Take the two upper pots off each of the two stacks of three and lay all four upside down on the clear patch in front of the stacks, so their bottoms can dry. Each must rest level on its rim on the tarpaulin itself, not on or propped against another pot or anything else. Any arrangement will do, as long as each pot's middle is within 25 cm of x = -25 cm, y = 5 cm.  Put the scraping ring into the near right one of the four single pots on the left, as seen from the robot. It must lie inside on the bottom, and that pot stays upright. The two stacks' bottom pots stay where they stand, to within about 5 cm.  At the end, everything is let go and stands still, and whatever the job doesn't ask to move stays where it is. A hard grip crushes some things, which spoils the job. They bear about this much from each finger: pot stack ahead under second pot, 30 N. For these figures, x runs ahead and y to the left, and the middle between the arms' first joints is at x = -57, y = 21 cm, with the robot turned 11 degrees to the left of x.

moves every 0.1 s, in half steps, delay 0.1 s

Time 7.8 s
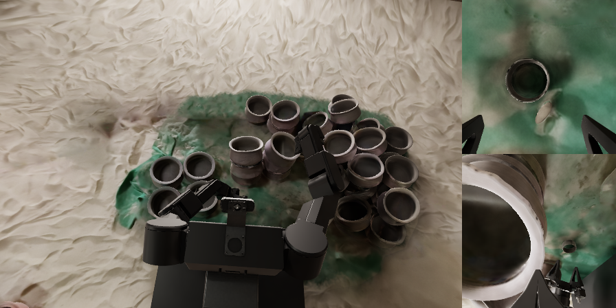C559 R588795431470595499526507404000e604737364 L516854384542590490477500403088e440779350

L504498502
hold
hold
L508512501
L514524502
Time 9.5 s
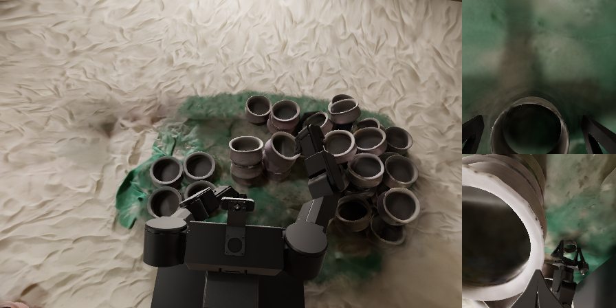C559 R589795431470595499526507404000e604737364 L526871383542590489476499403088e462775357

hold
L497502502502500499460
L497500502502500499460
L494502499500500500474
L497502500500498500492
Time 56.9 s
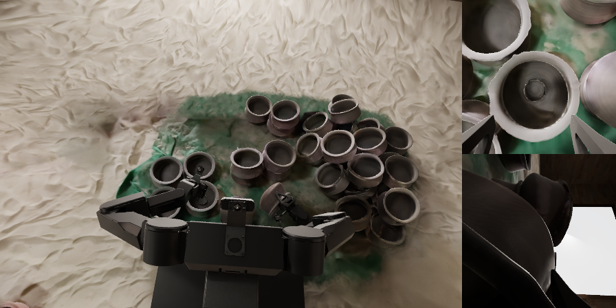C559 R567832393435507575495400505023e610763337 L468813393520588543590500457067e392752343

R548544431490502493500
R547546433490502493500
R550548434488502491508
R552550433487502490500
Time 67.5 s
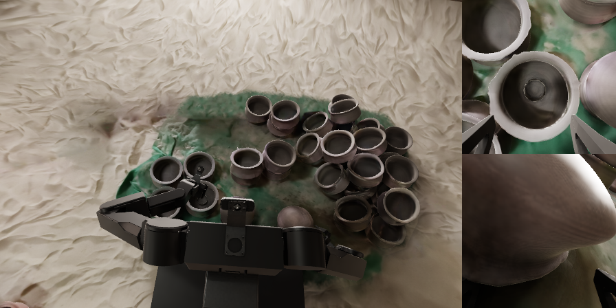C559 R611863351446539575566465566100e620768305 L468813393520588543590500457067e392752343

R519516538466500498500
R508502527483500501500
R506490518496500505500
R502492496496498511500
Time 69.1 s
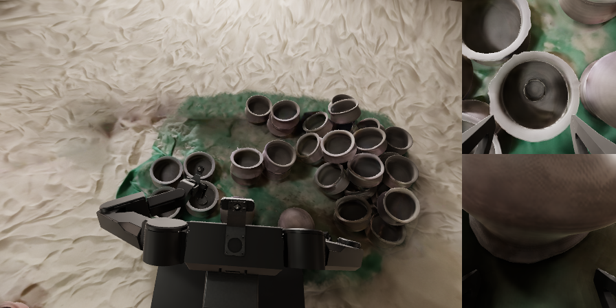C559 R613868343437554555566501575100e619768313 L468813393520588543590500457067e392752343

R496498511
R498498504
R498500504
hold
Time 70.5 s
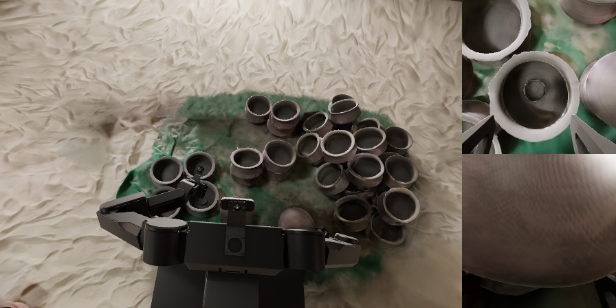C559 R609868349435552555565501576100e617768316 L468813393520588543590500457067e392752343

R486488521504498502500
R481476522508498507500
R478470524509494508500
R480466526509492508500
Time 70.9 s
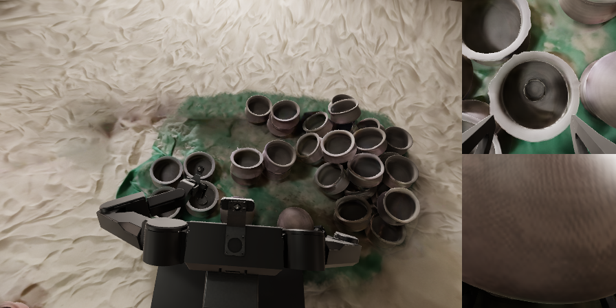C559 R606868351434553552563502578100e618767317 L468813393520588543590500457067e392752343

R485474529506488505500
R482478536507484502500
R478486537506482501500
R466492528504482505500
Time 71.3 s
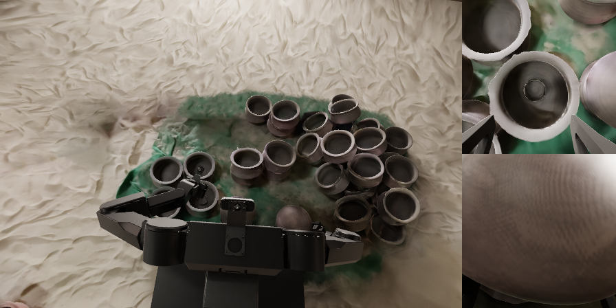C559 R605865354429551548557501582100e619765319 L468813393520588543590500457067e392752343

R457496526502482506500
R450498523501482504500
R449498522502482506500
R451496518502482506500
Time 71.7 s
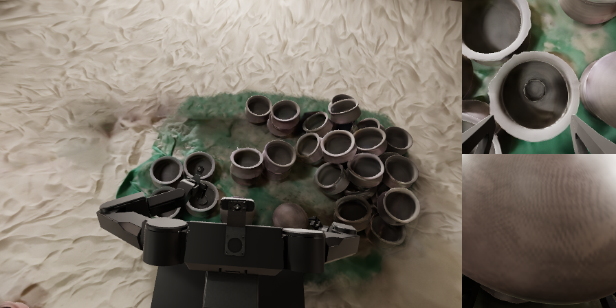C559 R601864358424551539545499589100e617765325 L468813393520588543590500457067e392752343

R448500515501484504500
R449498512499486506500
R443496511500484507500
R437496513502482509500
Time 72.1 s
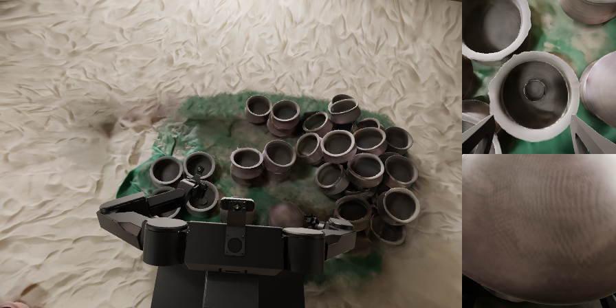C559 R597864361421553532537499593100e615765329 L468813393520588543590500457067e392752343

R445496510502488509500
R450496508500490507500
R458496502500490507500
R458496505500490507500
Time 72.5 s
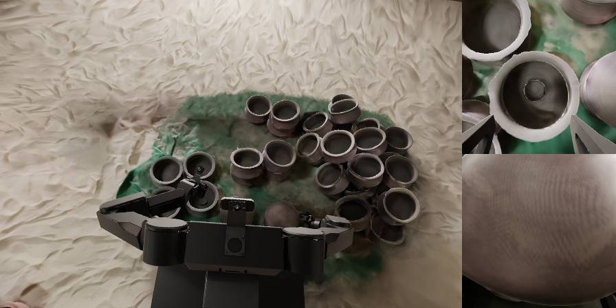C559 R592864362419552527531499595100e613765331 L468813393520588543590500457067e392752343

R458496505500494507500
R458496502500494507500
R457494500500492507500
R458496502500492507500
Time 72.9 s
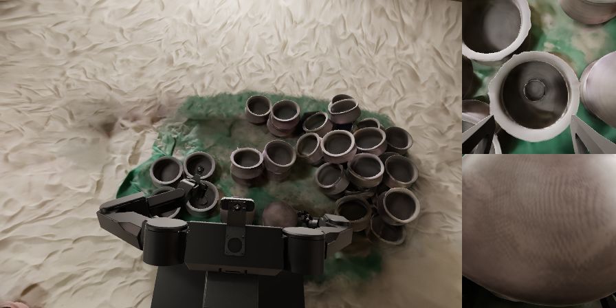C559 R589864363418552525529500596100e612765332 L468813393520588543590500457067e392752343

R457494503500492507500
R463496501500494507500
R464494500500494507500
R470496500500496507500
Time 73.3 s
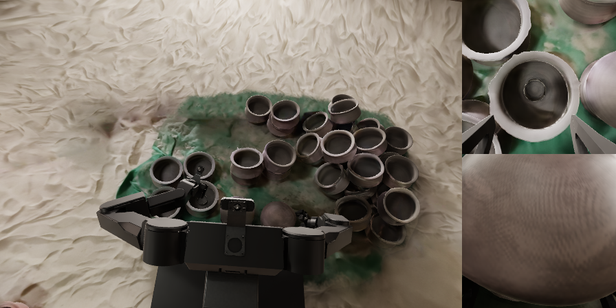C559 R587864364418552523527500596100e612765333 L468813393520588543590500457067e392752343

R470494500500496507500
R473496498499496506500
R474496500500496507500
R477496500502496506500
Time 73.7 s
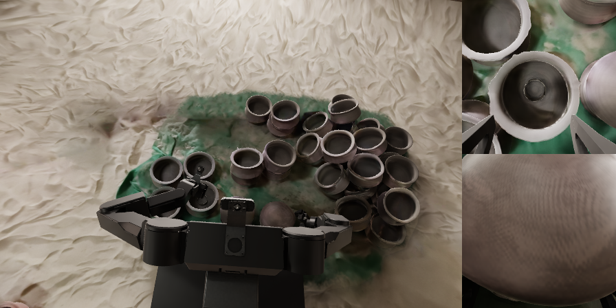C559 R586864364417551522526500597100e612765333 L468813393520588543590500457067e392752343

R486500501
R493500498
R494500499
R496500498
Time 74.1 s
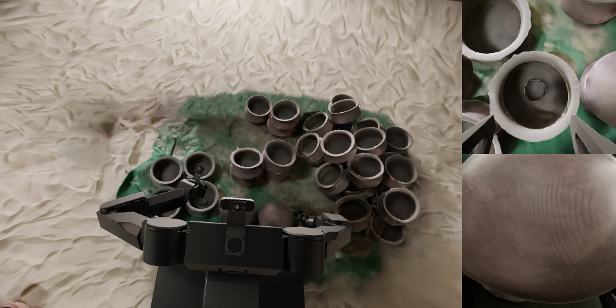C559 R584863364416549521525500597100e611765333 L468813393520588543590500457067e392752343

R512506496
R530512492
R561504494506498488500
R586484500513496480500
R616454527525482473500
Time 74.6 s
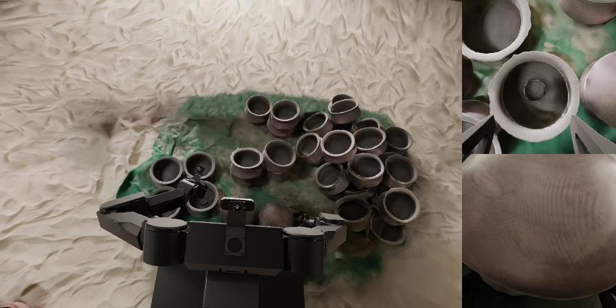C559 R586864363415548520521497598100e609766335 L468813393520588543590500457067e392752343

R643452554535474460500
R622446583539468460500
R599452580536462455500
R565450574531456458500
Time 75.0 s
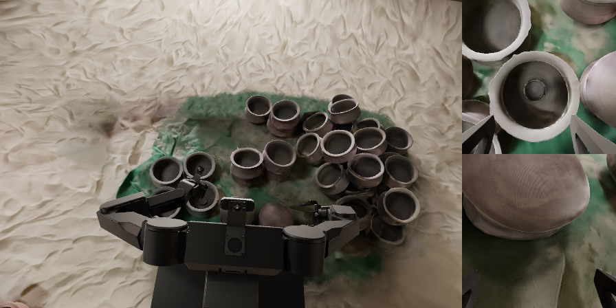C559 R604855374423562513492470595100e617755339 L468813393520588543590500457067e392752343

R542442571529452462500
R507438568528448468500
R484434565524446472500
R464432558520444474500
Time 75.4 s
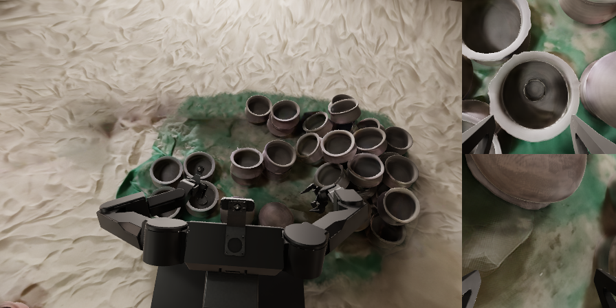C559 R606844389439579500447460575100e620742347 L468813393520588543590500457067e392752343

R452430559522444476500e506434531
R433430554520440480500e494440535
R417432553518442484500
R405434553514438482500
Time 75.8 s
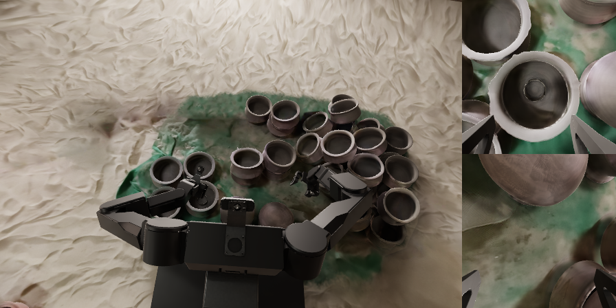C559 R594831400457589488414464537100e618729355 L468813393520588543590500457067e392752343

R393434555512438486500
R392442550510440487500
R399448545510444487500
R397454544509444488500
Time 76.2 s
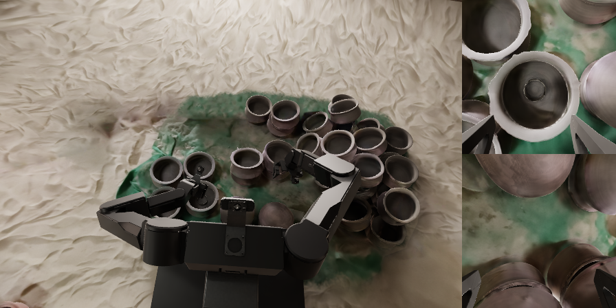C559 R571818410475594478404473490100e606720368 L468813393520588543590500457067e392752343

R395458543509444488500
R393466547510446490500e406494545
R394470549508448491500e400502537
R392480553508452494500
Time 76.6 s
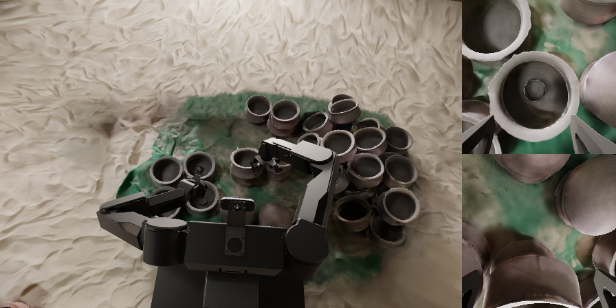C559 R545810415494596474419480445100e586715379 L468813393520588543590500457067e392752343

R392492553510448490500
R415504547511454489500
R446516544513462490500
R492524532508478491500
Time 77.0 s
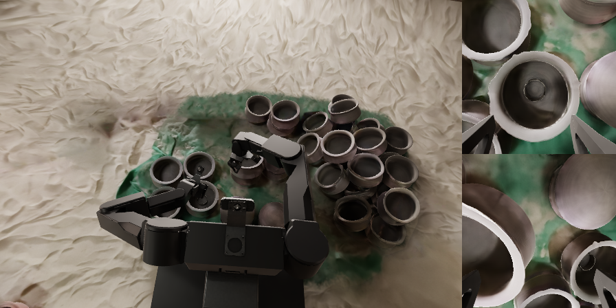C559 R519808421509598480451487414100e561717384 L468813393520588543590500457067e392752343

R517530525507488492500
R526528510e502528496
R525520506500508497500e512524496
R511514501498510504500
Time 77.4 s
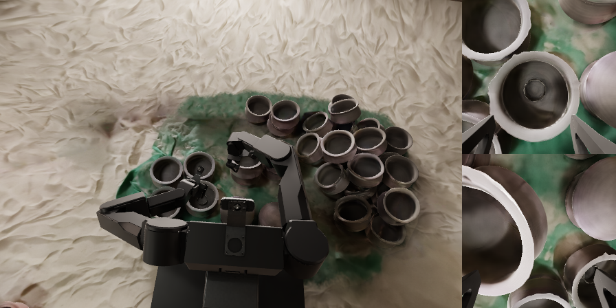C559 R518810424517598486462493408100e553718384 L468813393520588543590500457067e392752343

R518510507498508501500
R518510507498508501500
R519512508498508501500
R512510503498506501500
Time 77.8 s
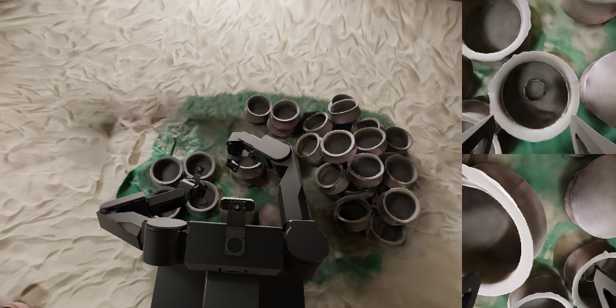C559 R518810424516598485461493408100e553719384 L468813393520588543590500457067e392752343

R508506501
R506502501
R507502502
R506502501
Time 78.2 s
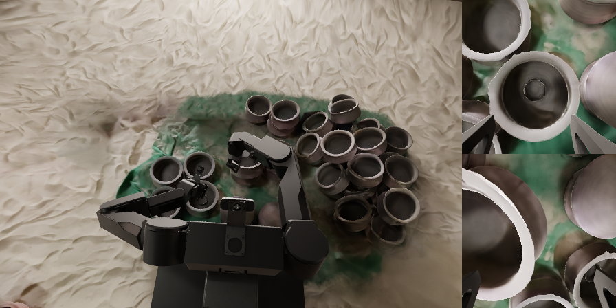C559 R519811424516598485460492409100e553720384 L468813393520588543590500457067e392752343

hold
hold
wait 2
R500514500504500502495
R503530500505500504495
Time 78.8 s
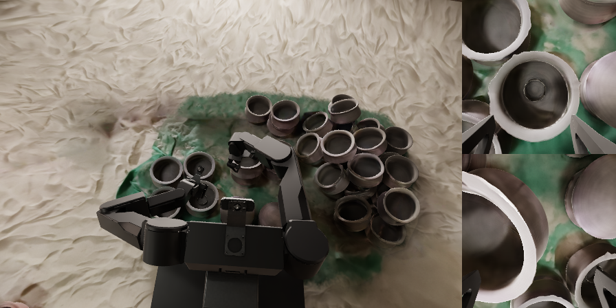C559 R519812425514598485459492409099e554721384 L468813393520588543590500457067e392752343

R510546493504498499495
R511556494506498498495
R511558494503498498495e493548488
R512556496500498497495e487550487
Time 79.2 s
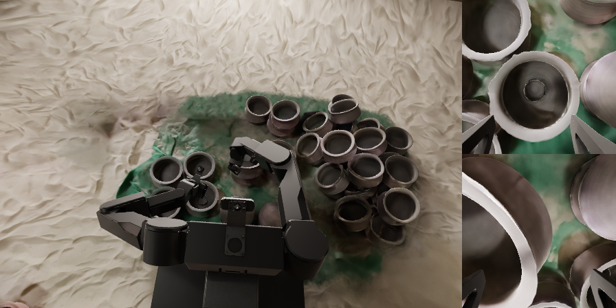C559 R521821424513599489459495409092e553726382 L468813393520588543590500457067e392752343

R495550494498502504495
R496538498502500499495
R498524504503500498495
R501520502503498498495
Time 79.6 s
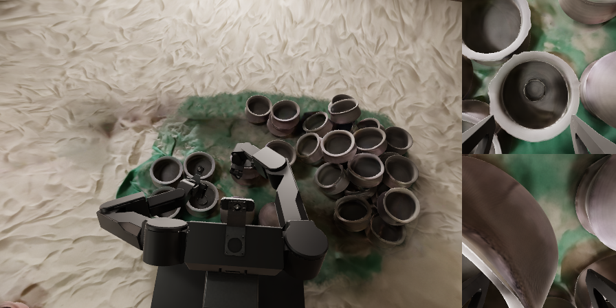C559 R522830423512599488458494409085e551734380 L468813393520588543590500457067e392752343

R501510502502498496495
R497502500500498497495
R491498502502496499495
R493498500502496499495
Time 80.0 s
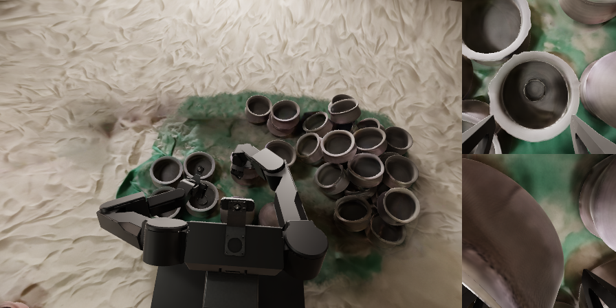C559 R523832423512599488458494410077e549735379 L468813393520588543590500457067e392752343

R493498500502496499495
R493498500502496499495
R493498500
R494498502
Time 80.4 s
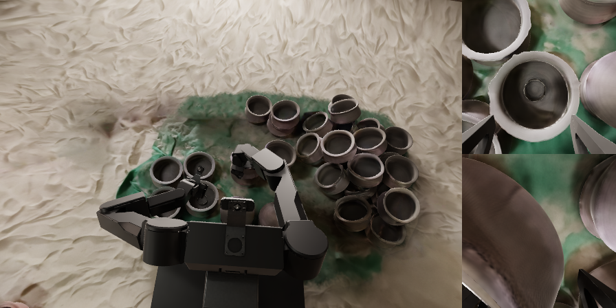C559 R523833423513599489458495409070e549735379 L468813393520588543590500457067e392752343

R500498503
hold
hold
R502498503
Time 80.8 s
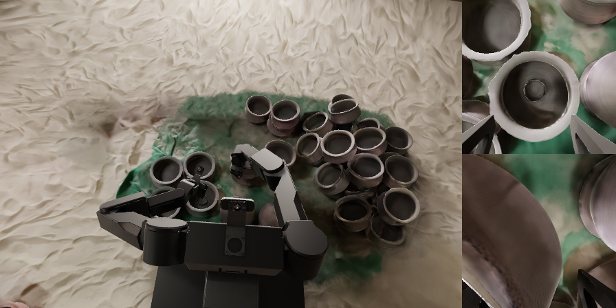C559 R522833423513599489459495409070e548735379 L468813393520588543590500457067e392752343

hold
R501498502500500500494
R500500500500500500494
R502500499500500500488
R502500499500500500488
R500500500500500500488
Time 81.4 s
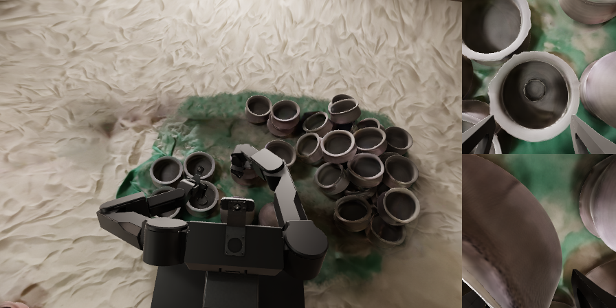C559 R522833423513599489459495409057e548735379 L468813393520588543590500457067e392752343

R497500500500500500488
R501500502500500500488
R503500500500500500488
R503500500500502500488
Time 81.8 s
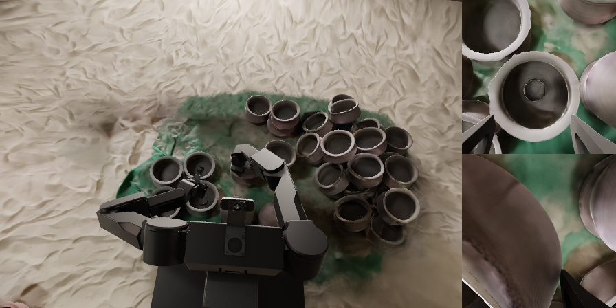C559 R522833423513599489459495409038e548735379 L468813393520588543590500457067e392752343

R500500500500500500488
R498500501500500500488
R501498502500500500488
R504496505502502499488
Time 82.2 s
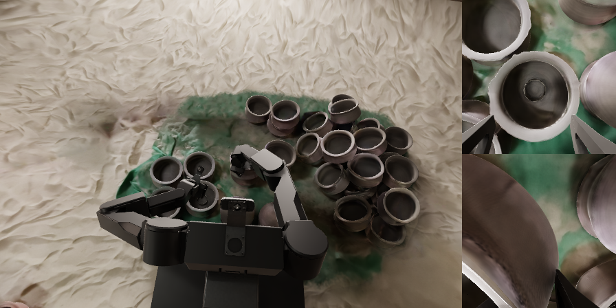C559 R521833422512599488460494408029e548736379 L468813393520588543590500457067e392752343

R502496506500502500488
R498494504500500500488
R503496508502502499488
R499496506500500500494
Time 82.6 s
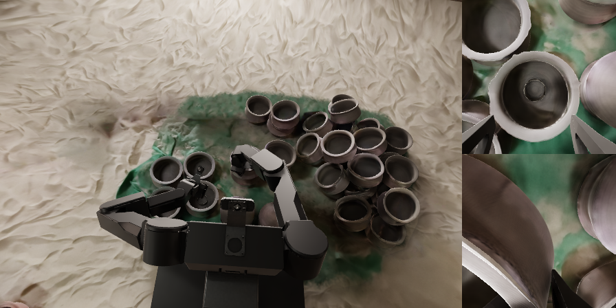C559 R522833422513598488460494409022e548736379 L468813393520588543590500457067e392752343

R498494504500500500489
R498496504502502499494
R496496501501500502494
R496496501500498500494
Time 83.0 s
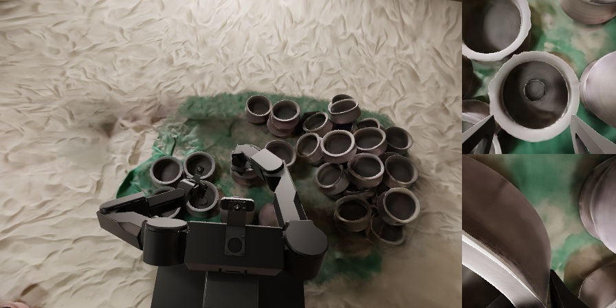C559 R523833423513598489459495409020e548736379 L468813393520588543590500457067e392752343

R498496501500498500504
R498496504
R498496504
R498496504
R498496504
R498496504
R498496504
R501496504
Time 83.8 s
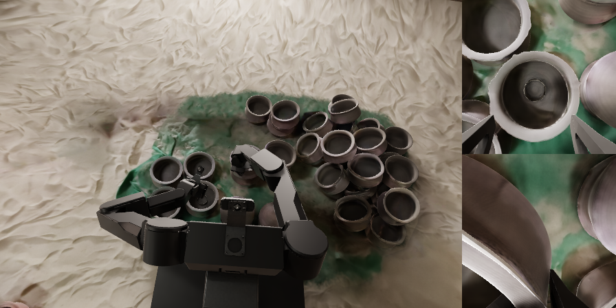C559 R522833422513598488460494409020e548736379 L468813393520588543590500457067e392752343

R502498503
hold
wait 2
R503490500
R503478500
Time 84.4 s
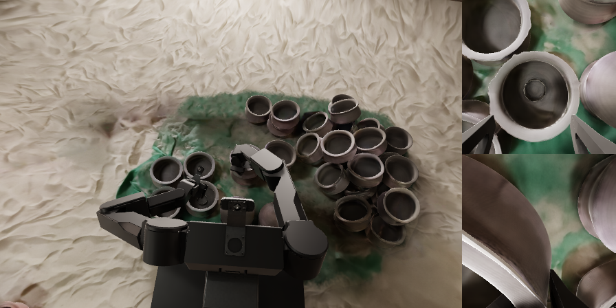C559 R522833422513598489460495409020e549735379 L468813393520588543590500457067e392752343

R501452502
R500434500
R485420477501508517500
R468412452502518529500
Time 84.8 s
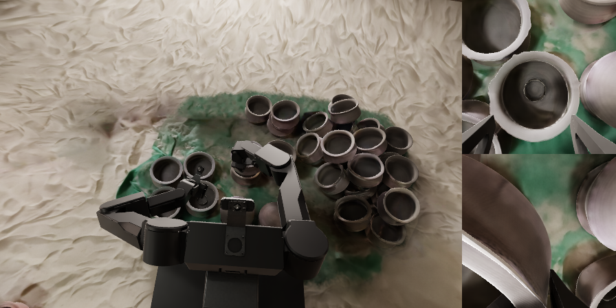C559 R523823424513599490456497410020e557729381 L468813393520588543590500457067e392752343

R472420418497518532500
R473430402494520532500
R485446405494522532500
R499452420497526532500e612512459
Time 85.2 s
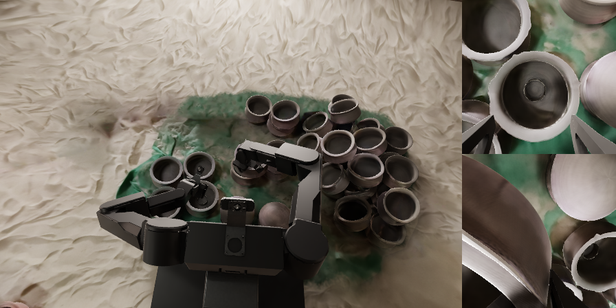C559 R521809413493599491438488422020e581721380 L468813393520588543590500457067e392752343

R522462437496530531500e612520449
R534476439493530530500
R543490444494532528500
R543490451495532529500
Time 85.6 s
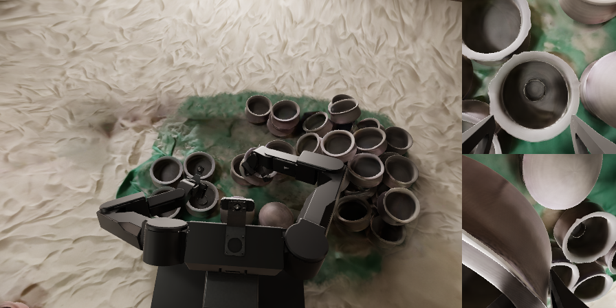C559 R528802405473596495424476440020e601722371 L468813393520588543590500457067e392752343

R549490462496532528500
R555494470496532528500
R559498478499534528500
R563502480499534528500
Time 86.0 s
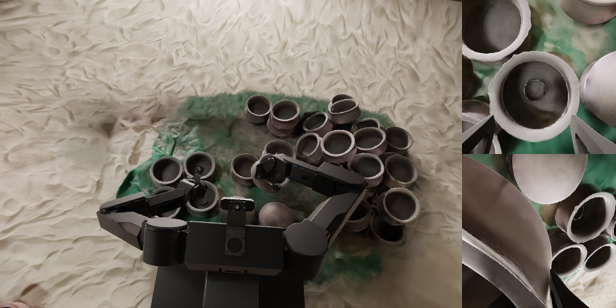C559 R540801401456590504416461461020e618725357 L468813393520588543590500457067e392752343

R564502481499534528500
R563504487501534527500
R565506493502534526500
R570510499502536526500
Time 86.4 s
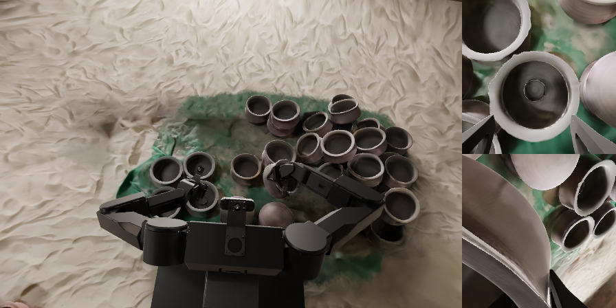C559 R554802400443581517418446482019e629727343 L468813393520588543590500457067e392752343

R578514503502536526500
R580518506504538525500
R580520509505538524500
R576520510505536524500
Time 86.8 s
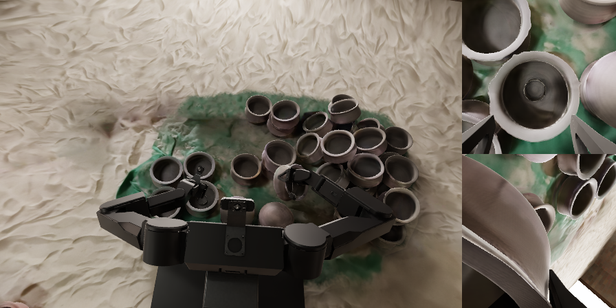C559 R568804403437569536427432501019e635729332 L468813393520588543590500457067e392752343

R574520511507536525500
R575522513507538525500
R577524514508538524500
R574524514510536523500
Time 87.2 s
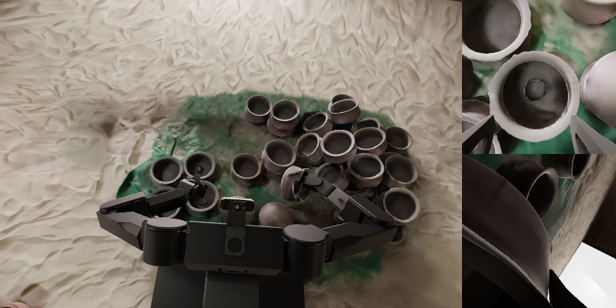C559 R582808407437555555442419514019e636733326 L468813393520588543590500457067e392752343

R568526516510538523500
R559528518511536524500e486552475
R545528516514534527500e479562479
R542530515514536527500
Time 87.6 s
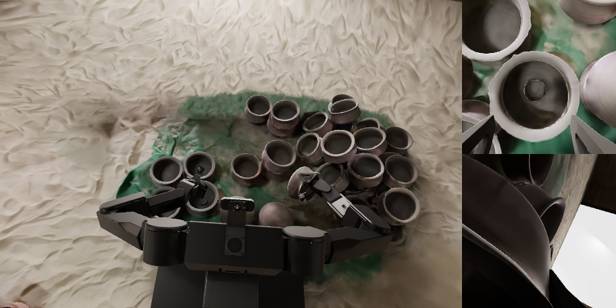C559 R596813411447541574460411521019e635741322 L468813393520588543590500457067e392752343

R543530513514536525500
R544530514515538523500
R535532509515536523500
R526534505514536525500
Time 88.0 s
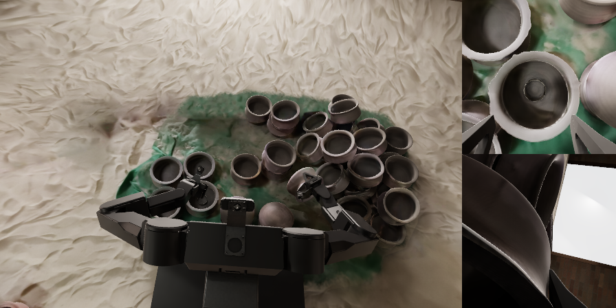C559 R604819416462525589481404519019e628753322 L468813393520588543590500457067e392752343

R515540496510528520500
R510544490510520513500
R510540487506512508500
R513538485502506503500
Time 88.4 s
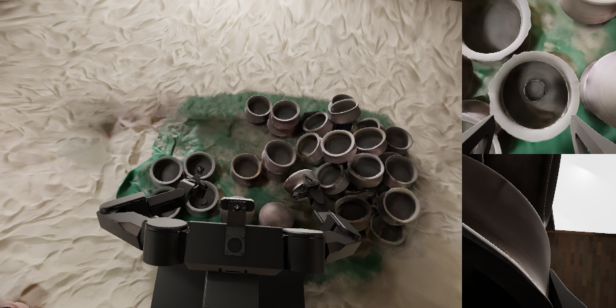C559 R604828418475515596495401514019e619764323 L468813393520588543590500457067e392752343

R512526486
R517518489503506500500
R514514489
R514512489
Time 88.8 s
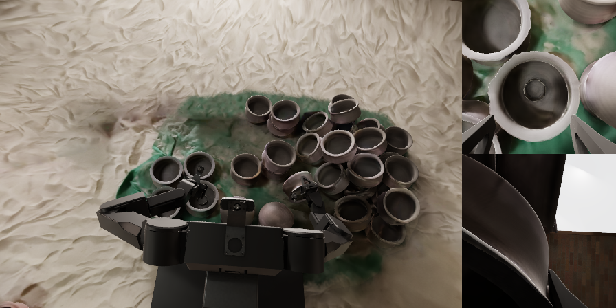C559 R604831417474512596497401512019e614768325 L468813393520588543590500457067e392752343

R515512486
R515514483
R515514483
R515512483
R513514485
R511514484
R507522480497504500508
R503528475
R504532469
